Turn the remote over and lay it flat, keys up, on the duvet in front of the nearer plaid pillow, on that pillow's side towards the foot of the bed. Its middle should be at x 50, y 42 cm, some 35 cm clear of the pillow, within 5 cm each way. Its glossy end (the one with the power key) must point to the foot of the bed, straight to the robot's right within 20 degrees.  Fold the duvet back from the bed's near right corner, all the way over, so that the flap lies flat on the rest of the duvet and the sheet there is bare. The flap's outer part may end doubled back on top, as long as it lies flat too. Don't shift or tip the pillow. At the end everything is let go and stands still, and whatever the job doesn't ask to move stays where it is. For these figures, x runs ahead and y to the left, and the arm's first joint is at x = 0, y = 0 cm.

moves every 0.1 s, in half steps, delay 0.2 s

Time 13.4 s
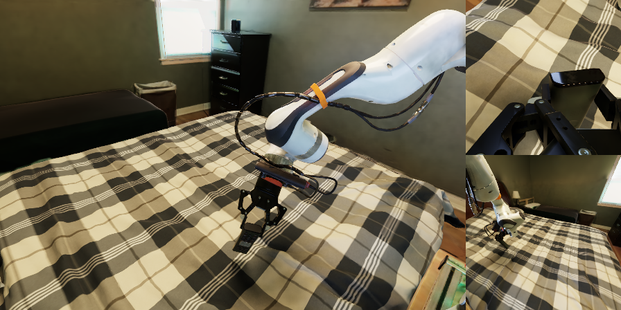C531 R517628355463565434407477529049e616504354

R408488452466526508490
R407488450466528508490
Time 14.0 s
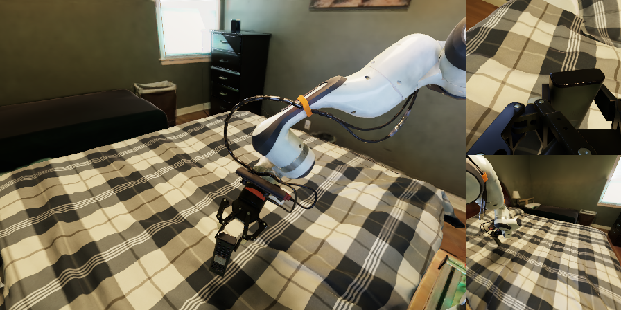C531 R497627342447547429416481550049e613514363

R406488452466526508490
R405490453466526508490
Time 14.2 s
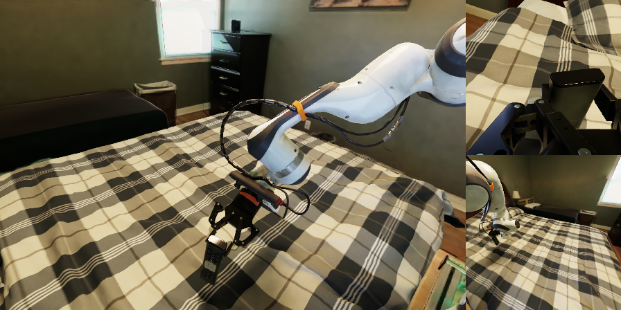C531 R491627339442541429419484557049e612518365

R403492454466526508490
R405492455467526509490
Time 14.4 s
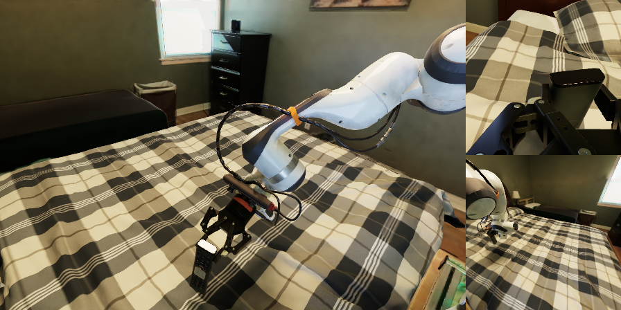C531 R487627336439537430422486561049e610521367

R405496453468526511490
R405500453468526511490
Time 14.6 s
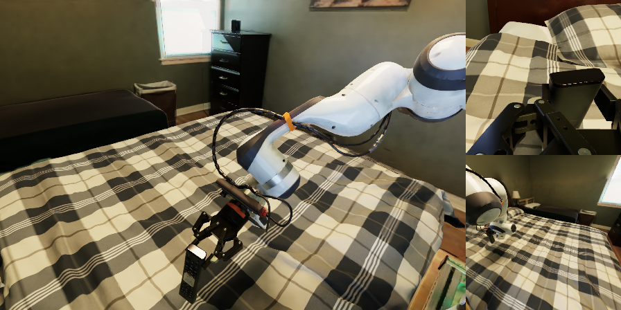C531 R479627331434530431426491567049e608528370

R408504456470526511490
R420520464478520509490
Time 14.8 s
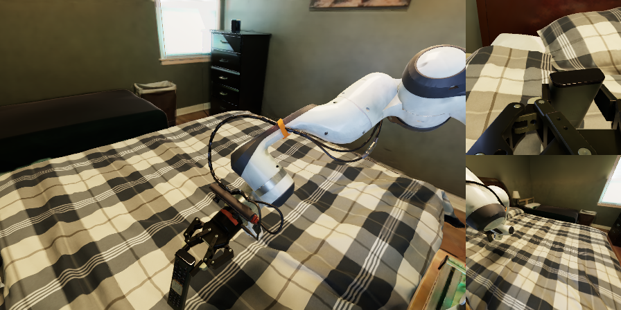C531 R475627328431525432429494570049e606533371

R432536472483516507490
R447540481489512505490
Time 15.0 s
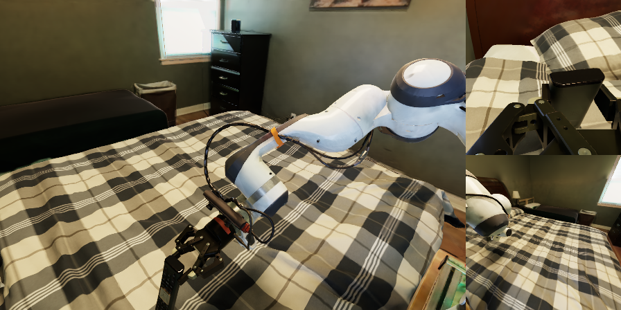C531 R469629324427520434432497574049e604539372

R456538488492510506490
R481530506496508502490
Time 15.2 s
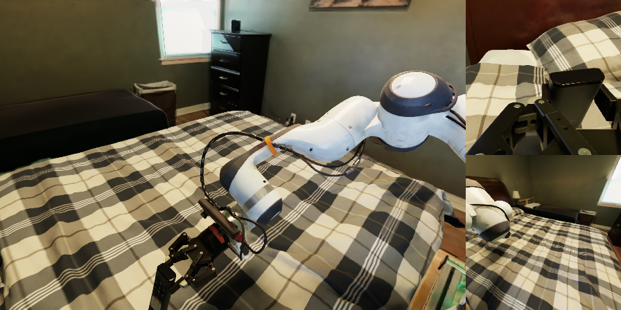C531 R465633321425517436435500576049e601547373

R503526523500506500490
R528524540503504497490
